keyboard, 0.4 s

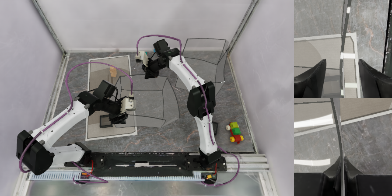R -16 818 595, -72 69 7, 11 1 99, 3. L -117 817 354, 66 75 2, 4 -1 -100, 54. Camera 966, -1 87 49, 100 1 0

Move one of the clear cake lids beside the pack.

R> d2 f2 s5 k2 q1 z35 L> a1 k1 x42
